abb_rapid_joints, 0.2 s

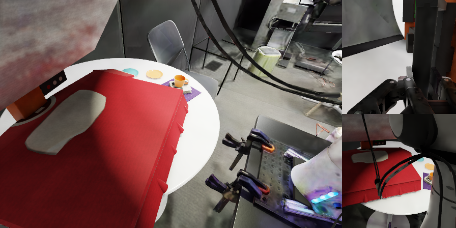R joints 29 14 -15 -70 5 115 -89, 716 217 594, 49 15 -86, -83 -21 -52, 26. Camera 327 446 526, 29 -67 -69, -87 -48 10
MoveAbsJ [28.6,14.5,-14.6,-69.6,4.7,115.4,-89.0], vmax, fine, tool0;
g_MoveTo 26.3;

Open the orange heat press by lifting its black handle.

MoveAbsJ [29.2,13.9,-14.8,-71.3,3.4,117.4,-88.2], vmax, fine, tool0;
g_MoveTo 62.0;
